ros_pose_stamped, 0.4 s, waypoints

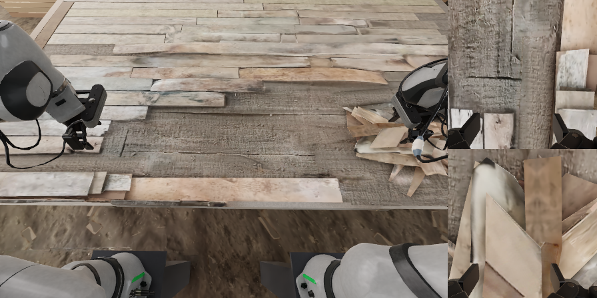R 479 -638 66, 1 -6 -100, 100 8 1, 90. L 402 419 142, -3 2 -100, -100 -3 3, 90. Camera 72 4 706, 46 0 -89, 1 -100 0
right_pose: {position: {x: 0.4786, y: -0.6381, z: 0.0657}, orientation: {x: 0.677, y: 0.735, z: -0.016, w: 0.024}}
right_gripper: {position: 0.0896}
left_pose: {position: {x: 0.4024, y: 0.4185, z: 0.1419}, orientation: {x: 0.719, y: -0.695, z: -0.020, w: 0.003}}
left_gripper: {position: 0.0896}

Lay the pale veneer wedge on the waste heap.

right_pose: {position: {x: 0.4418, y: -0.6361, z: 0.1877}, orientation: {x: 0.676, y: 0.737, z: -0.019, w: 0.021}}
left_pose: {position: {x: 0.4025, y: 0.4186, z: 0.1417}, orientation: {x: 0.718, y: -0.696, z: -0.020, w: 0.003}}
